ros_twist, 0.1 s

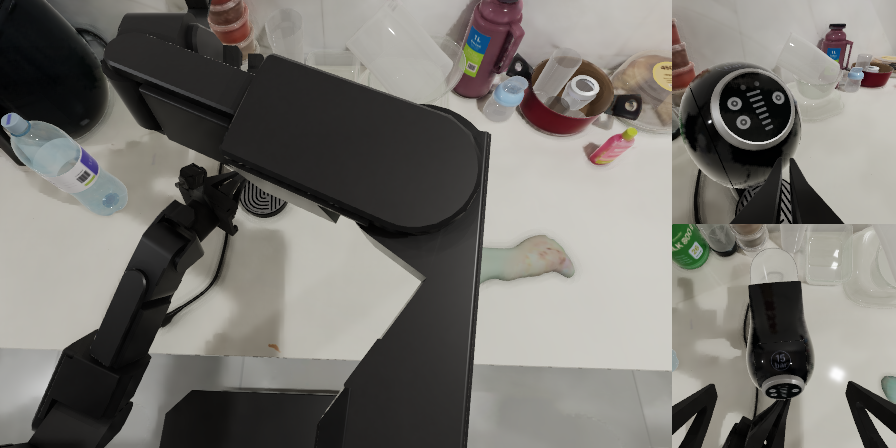R 595 -7 333, 44 0 -90, 0 -100 0, 100. L 538 -10 198, 84 -51 -17, -52 -85 -2, 6. Camera 212 -191 761, 39 3 -92, 3 -100 -2

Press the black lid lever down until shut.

right_twist: {linear: {x: 0.000, y: 0.000, z: 0.000}, angular: {x: 0.00, y: 0.00, z: 0.00}}
right_gripper: {position: 0.100}
left_twist: {linear: {x: 0.051, y: 0.003, z: -0.004}, angular: {x: -0.01, y: -0.01, z: -0.04}}
left_gripper: {position: 0.020}
